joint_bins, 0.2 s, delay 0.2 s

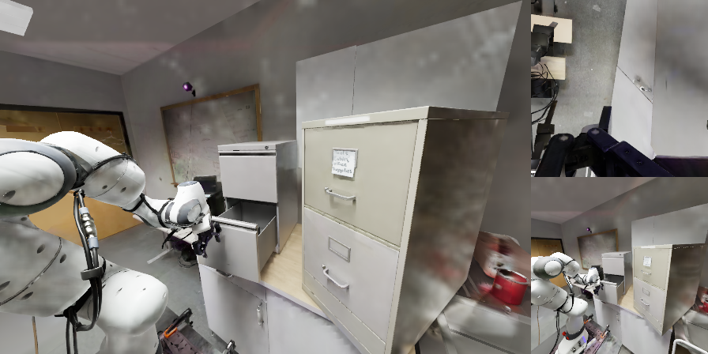R joints 14 -33 4 -167 -1 147 101, 361 109 234, 23 3 -97, 96 13 23, 88. Camera -86 -498 730, 81 54 -23, 54 -84 -5

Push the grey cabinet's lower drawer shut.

124 156 130 155 125 128 127 255
